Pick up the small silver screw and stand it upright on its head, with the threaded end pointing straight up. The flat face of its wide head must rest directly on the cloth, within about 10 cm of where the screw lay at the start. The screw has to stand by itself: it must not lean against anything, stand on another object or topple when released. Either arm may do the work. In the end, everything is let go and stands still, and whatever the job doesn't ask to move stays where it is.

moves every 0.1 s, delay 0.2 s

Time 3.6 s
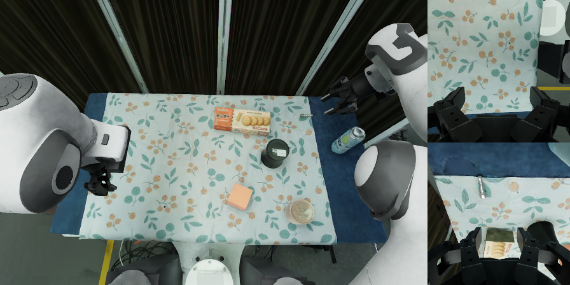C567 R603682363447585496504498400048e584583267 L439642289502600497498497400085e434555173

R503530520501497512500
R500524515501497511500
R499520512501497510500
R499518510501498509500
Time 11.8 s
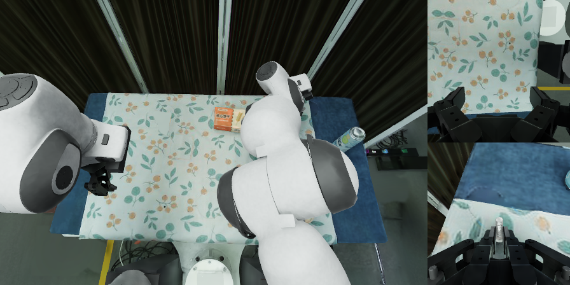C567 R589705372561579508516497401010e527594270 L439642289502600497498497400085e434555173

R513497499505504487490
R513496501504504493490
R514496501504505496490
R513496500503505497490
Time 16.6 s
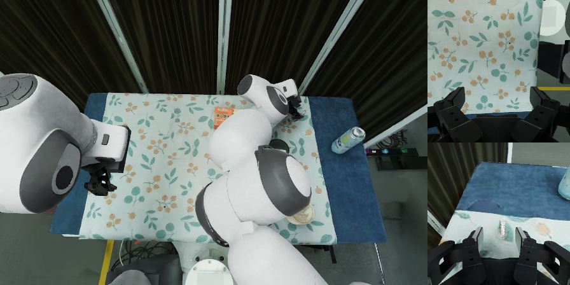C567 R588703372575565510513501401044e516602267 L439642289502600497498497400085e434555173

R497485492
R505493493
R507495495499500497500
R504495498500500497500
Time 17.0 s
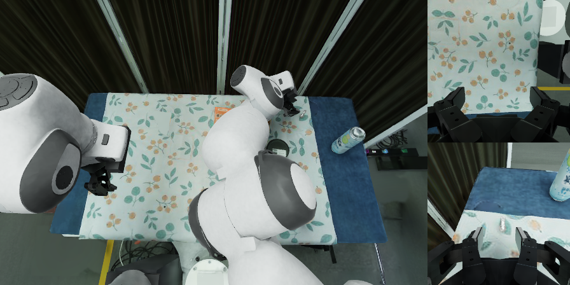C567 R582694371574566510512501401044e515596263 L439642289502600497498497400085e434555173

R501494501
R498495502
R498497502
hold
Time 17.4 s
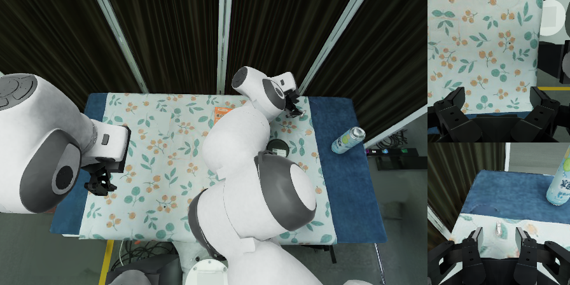C567 R584694370575565509513500401044e515596262 L439642289502600497498497400085e434555173

hold
hold
hold
hold
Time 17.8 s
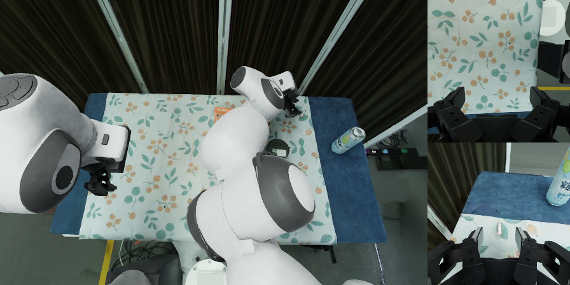C567 R583693370576564510513500401044e514596262 L439642289502600497498497400085e434555173

hold
hold
hold
hold
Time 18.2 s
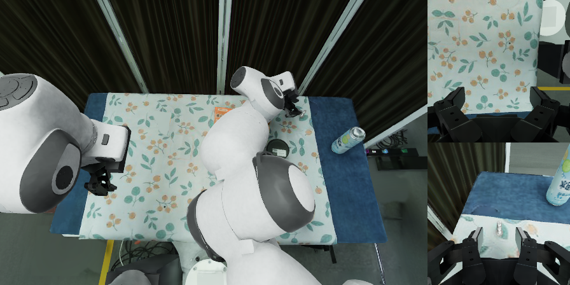C567 R583693370576564510512500401044e514596262 L439642289502600497498497400085e434555173

hold
hold
hold
hold
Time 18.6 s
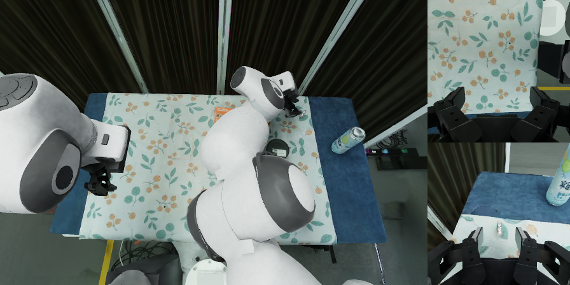C567 R583693370576564510512500401044e514596262 L439642289502600497498497400085e434555173

hold
hold
hold
hold
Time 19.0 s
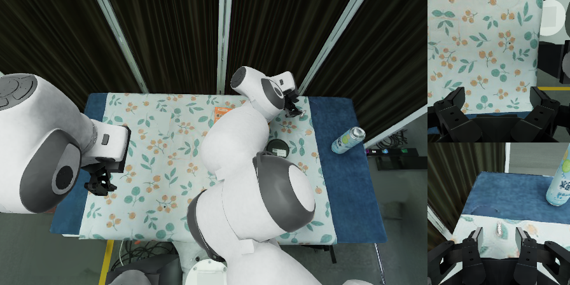C567 R583693370576564509512500401044e514596262 L439642289502600497498497400085e434555173

done
